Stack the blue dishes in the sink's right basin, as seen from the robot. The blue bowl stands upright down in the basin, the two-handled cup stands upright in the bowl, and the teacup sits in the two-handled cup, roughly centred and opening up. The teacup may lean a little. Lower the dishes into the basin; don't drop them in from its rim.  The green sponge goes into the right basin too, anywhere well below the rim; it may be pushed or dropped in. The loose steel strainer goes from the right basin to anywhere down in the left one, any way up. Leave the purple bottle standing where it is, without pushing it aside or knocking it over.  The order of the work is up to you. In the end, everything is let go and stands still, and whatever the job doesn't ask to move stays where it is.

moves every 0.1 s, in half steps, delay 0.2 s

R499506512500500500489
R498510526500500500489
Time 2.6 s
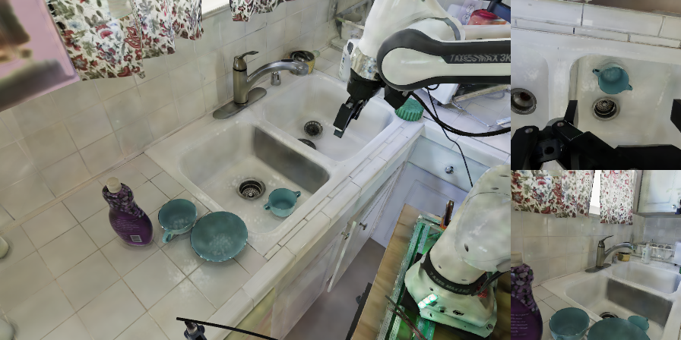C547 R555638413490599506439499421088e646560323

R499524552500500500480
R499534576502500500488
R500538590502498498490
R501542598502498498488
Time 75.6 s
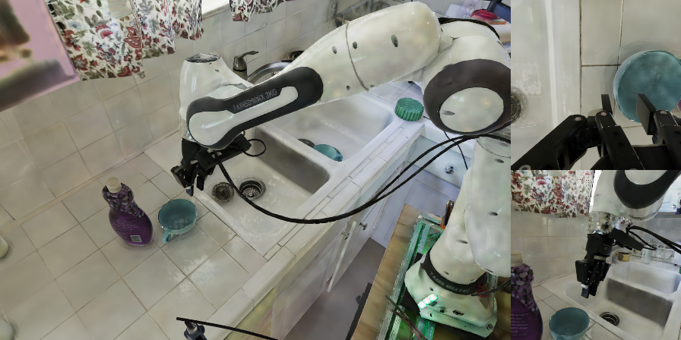C547 R457667387484597484433478429030e575565358

R486510503
R492510503
R496506502
hold
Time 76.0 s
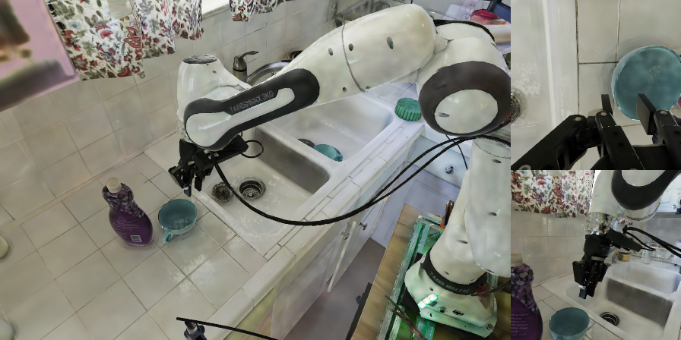C547 R455668387485598484432478430030e573566358

R502498502
R504496502
R506496501
R506498499
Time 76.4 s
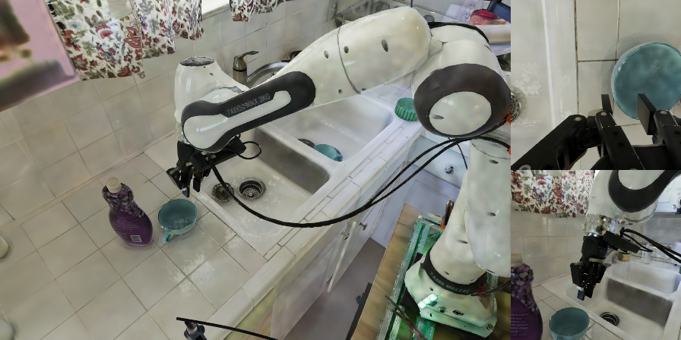C547 R454669387485598485431479431030e572566359

R508498499
R506498497
R506498497
R506498497
R504498500
R504496500
R504496500
R504496500
R502498498
hold
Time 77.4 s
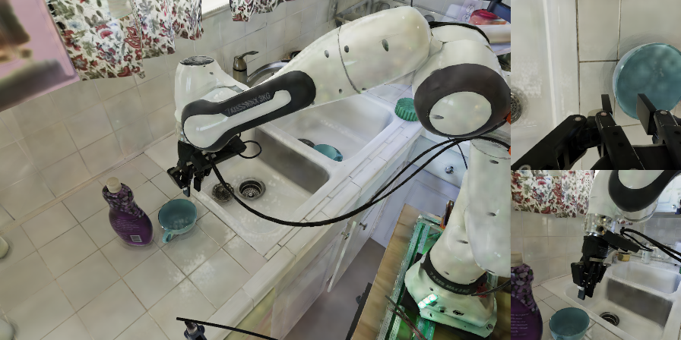C547 R455668387485598485431479431030e572566359

hold
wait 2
R500524496
R497542492
R493554493
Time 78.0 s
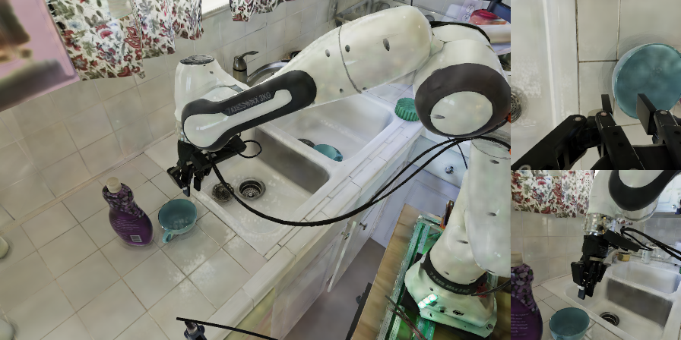C547 R455668387485598485431479431030e572566358

R485546495
R480544498
R478538498
R478536498
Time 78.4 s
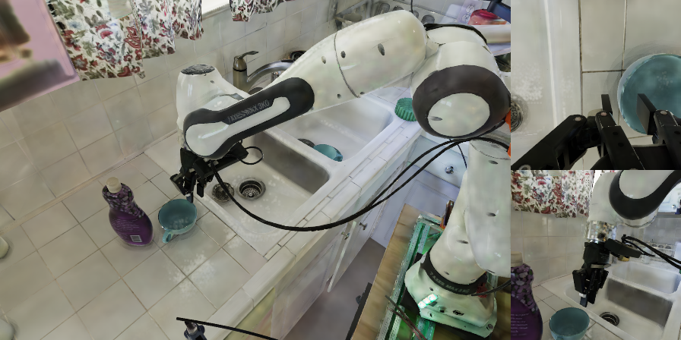C547 R457673386487598484431480430030e571567358

R478534498
R480532498
R480530498
R480530498
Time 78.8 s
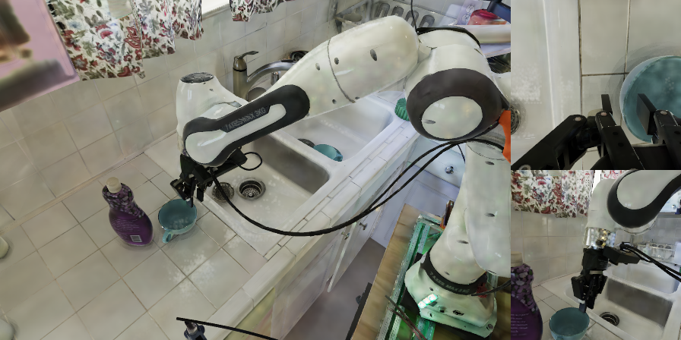C547 R456677385488598485431480430030e570568359

R480528498
R480524498
R480518500
R480512500499500506500
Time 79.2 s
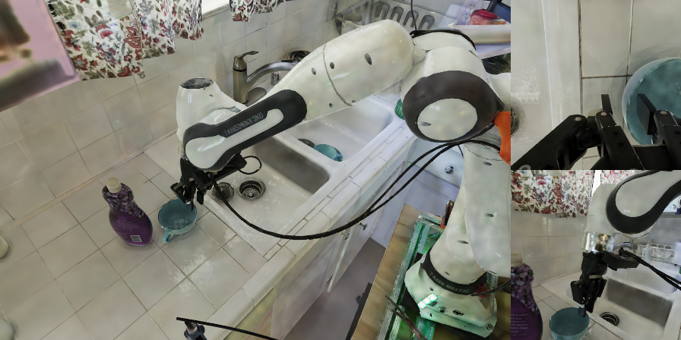C547 R456680385488598485431481430030e569569359

R480510500499500506500
R482510500499500506500
R482510500
R484510500
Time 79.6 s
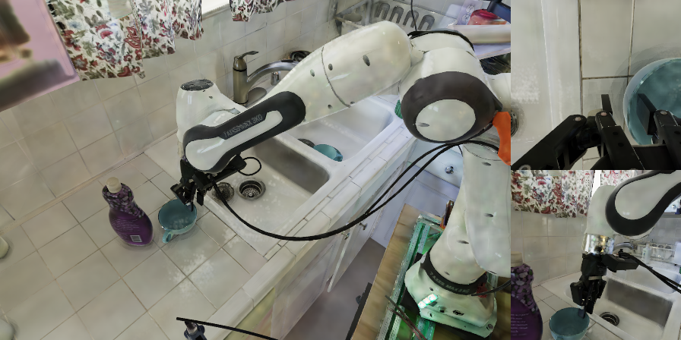C547 R455681385487598485431481430030e568569359

R488506499
R492502499
R494498501
R496496502
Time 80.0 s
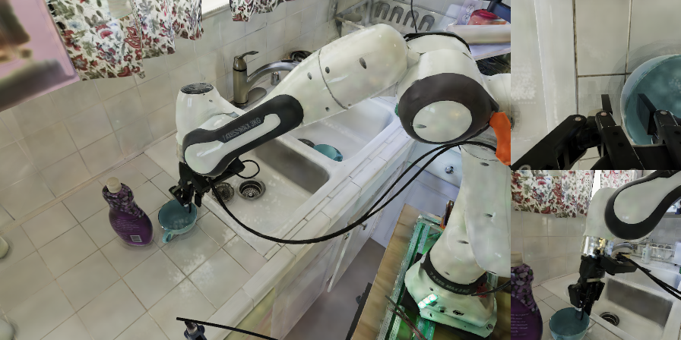C547 R454682385486598485431480430030e567570359

R496496502
hold
hold
hold
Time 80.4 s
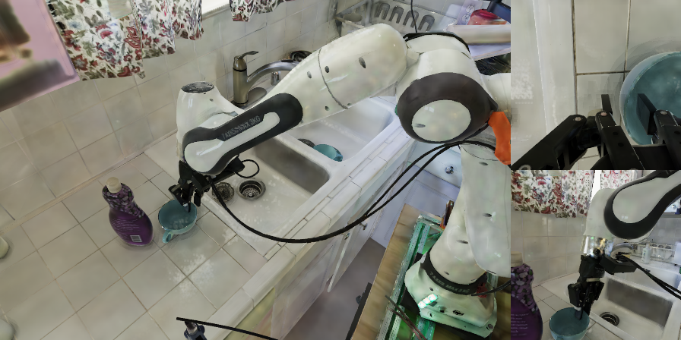C547 R453682385485598485431478430030e567570360

hold
hold
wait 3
R504500500500500498470
R504500500500500498470
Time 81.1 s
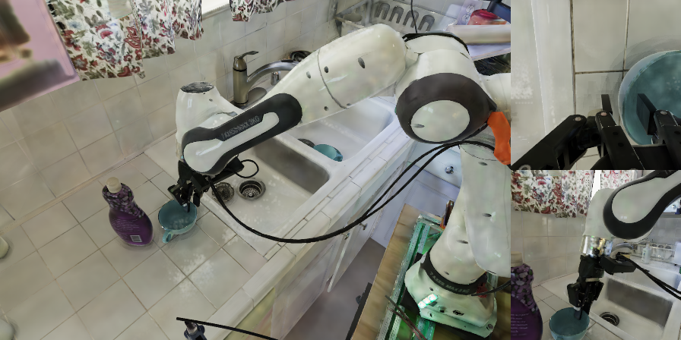C547 R453682385485598485432478430030e567570360

R504500500500500498474
R502500500500500500483
R502500500500500500493
hold
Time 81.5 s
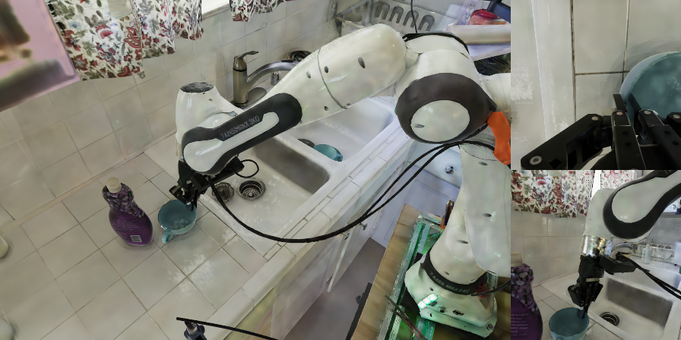C547 R453682385485598484432478430006e567570360

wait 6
R502476502
R502452502
R519416514
R537388529
R565384552
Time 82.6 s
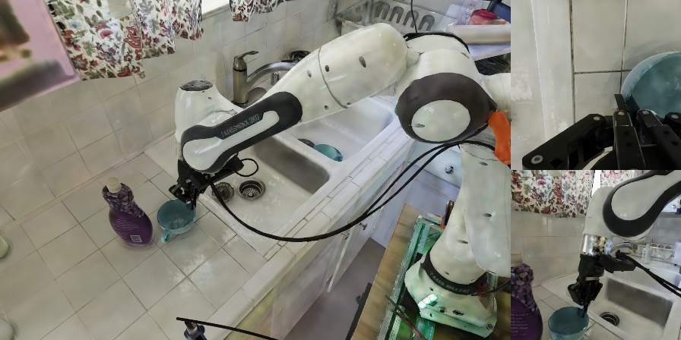C547 R453680385485598484432478430005e568570360

R587394568
R595422571
R597448565
R589466554
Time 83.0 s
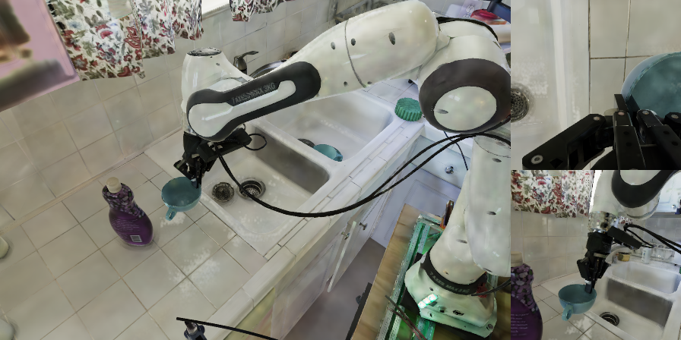C547 R459665393485597484432478431005e575565359

R587476548
R585478548
R583480548
R585482550
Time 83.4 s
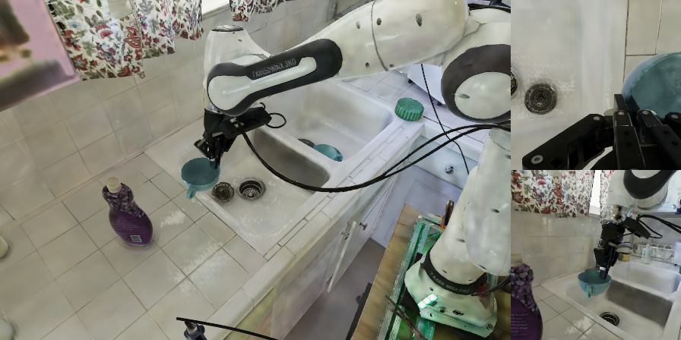C547 R471659404485598484431478431005e583561360

R585484552
R583486548
R581490549
R581494549
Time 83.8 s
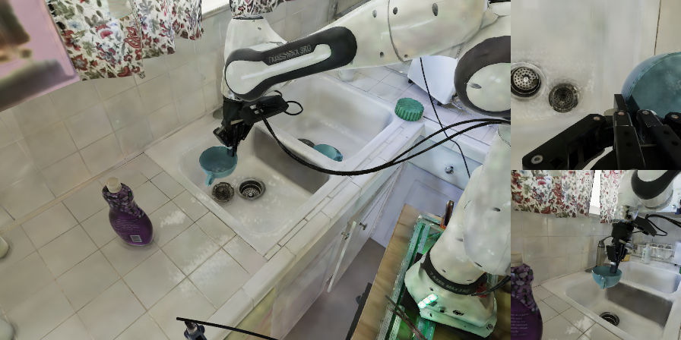C547 R482658413486598484431479430005e588559360

R579496549
R579500551
R579502551
R577502549
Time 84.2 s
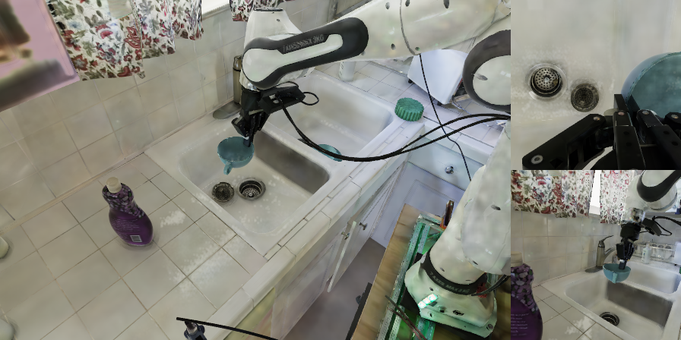C547 R493658423486598484431479430005e592557361

R577504549
R577504549
R575504549
R573504549
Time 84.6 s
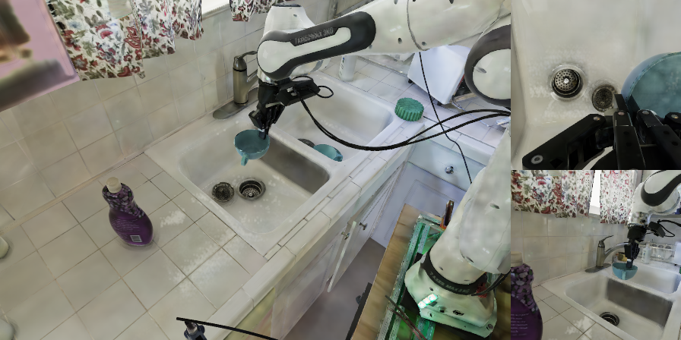C547 R504659432486598484431479430005e595557362

R573504551
R571504550
R571506552
R571508554
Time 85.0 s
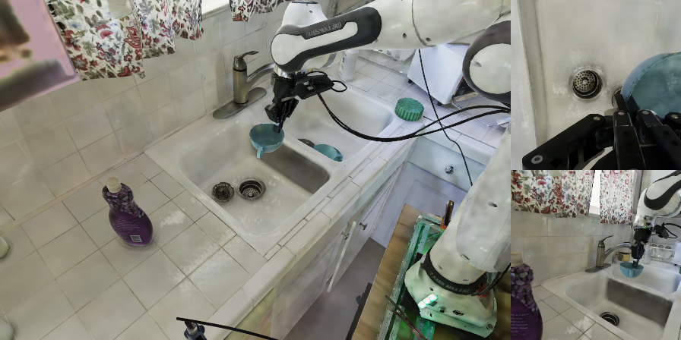C547 R515661441486598484431479430005e597557364

R569508554
R568512558
R568514560
R564514560
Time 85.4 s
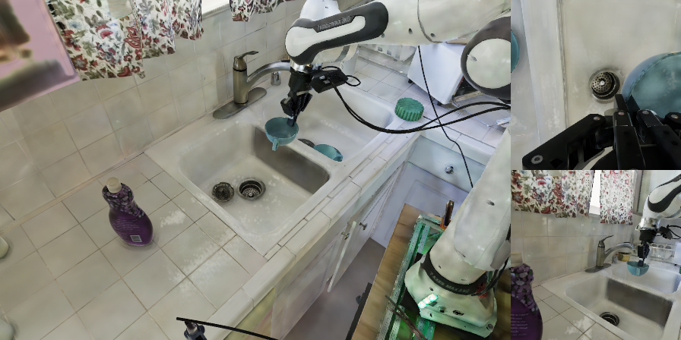C547 R527662450485598484432478430005e599557366

R562514564
R561514567
R559514569
R561516571
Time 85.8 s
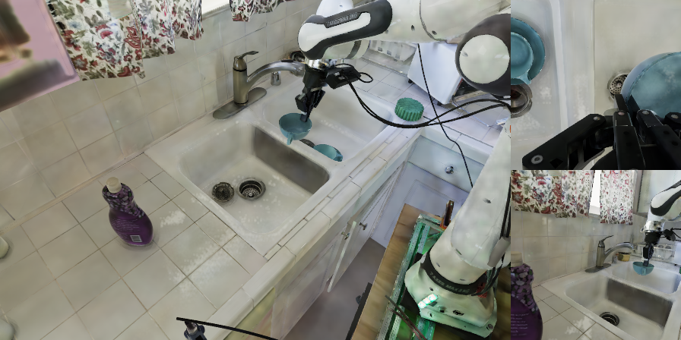C547 R538664458485598484432478430005e599558368

R561518571
R561520571
R561524571
R561528571
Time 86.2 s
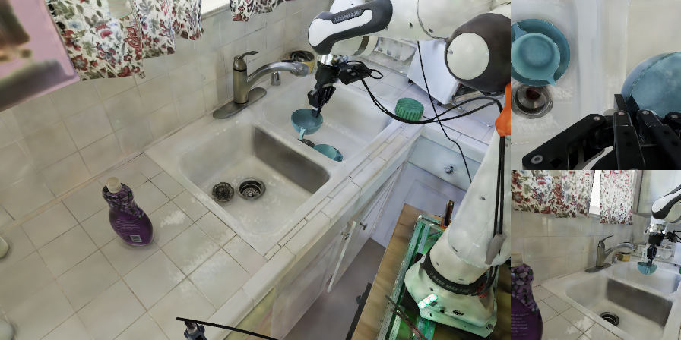C547 R548667467485598484432478430005e599559373

R559530569
R559536567
R556542565
R554546563
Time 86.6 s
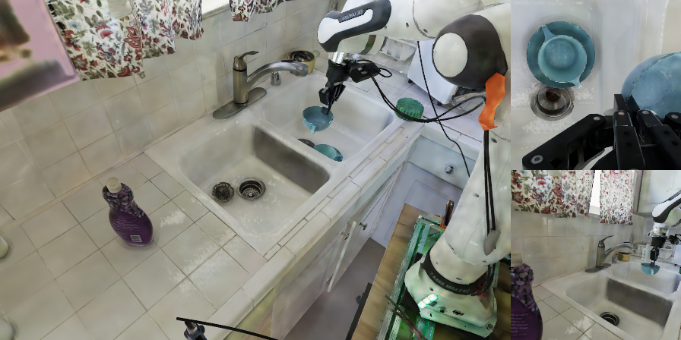C547 R558671476485598484432478431005e598562379

R550558560
R545566556
R541572552
R531582547
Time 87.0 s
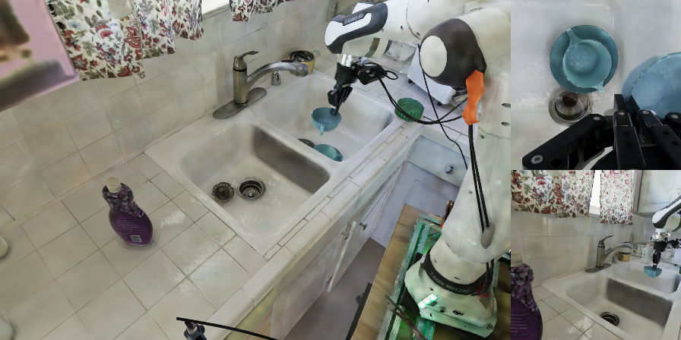C547 R567679483484597483432477431005e597566385

R522588542
R516586537
R507564531
R500554526
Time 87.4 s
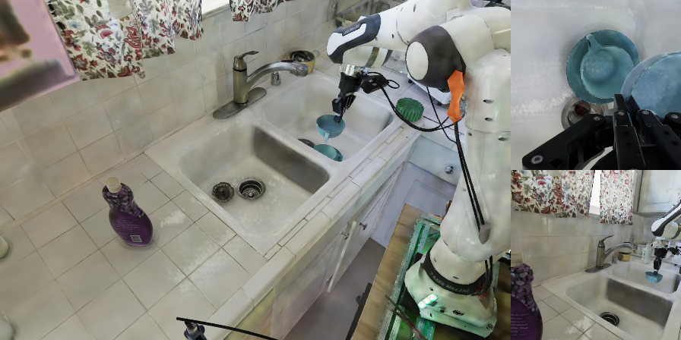C547 R573690487485597482432477431005e595572392

R496544522506500501496
R494540519506500501496
R496536516506502501496
R495532515
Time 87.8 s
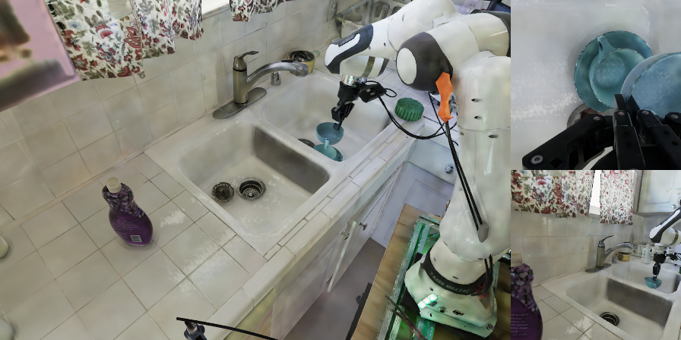C547 R574699488485597482432477431005e593576396

R497528514
R497524512
R497522512
R497522512
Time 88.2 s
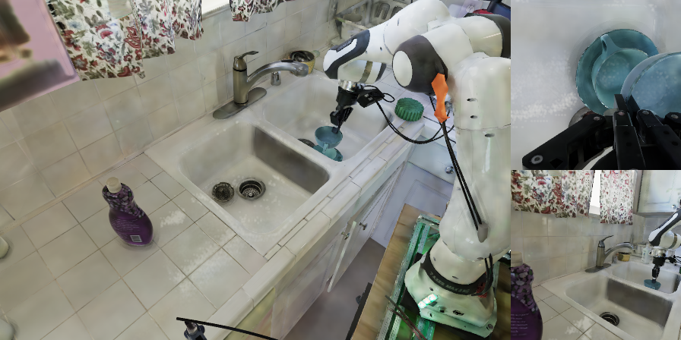C547 R574704488485597482432477431005e592578398

R497522512
R497516512
R499510512
R499506512
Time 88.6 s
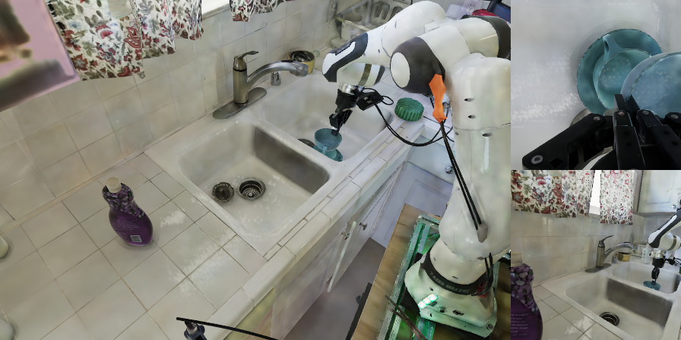C547 R574707488485597482431477431005e592579399

R497502512
R497502512
R497502512
R499502510
